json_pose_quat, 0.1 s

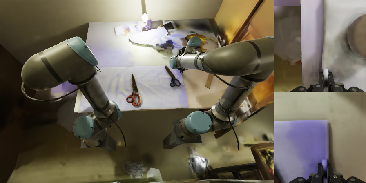R 472 -356 21, 0 0 -100, -1 -100 0, 9. L 425 433 20, 0 1 -100, 0 -100 -1, 9. Camera -193 23 980, 46 -1 -89, -4 -100 -1
{"right": {"position": [0.472, -0.356, 0.021], "rotation": [0.001, 1.000, -0.004, 0.000], "gripper": 0.009}, "left": {"position": [0.425, 0.433, 0.020], "rotation": [0.004, -1.000, 0.000, -0.002], "gripper": 0.009}}

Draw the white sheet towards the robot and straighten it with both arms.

{"right": {"gripper": 0.000}, "left": {"position": [0.424, 0.433, 0.021], "gripper": 0.000}}
